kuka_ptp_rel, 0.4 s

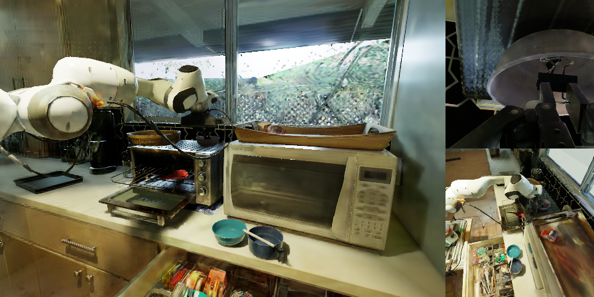R joints -7 40 4 -55 16 133 -31, 893 -26 310, 61 19 -77, -32 95 -2, 17. Camera 37 -594 433, 86 48 -18, 49 -87 0

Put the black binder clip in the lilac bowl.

PTP_REL {A1 0.01, A2 0.13, A3 -0.01, A4 0.09, A5 0.01, A6 0.01, A7 -0.03}
GRIP(0.5)
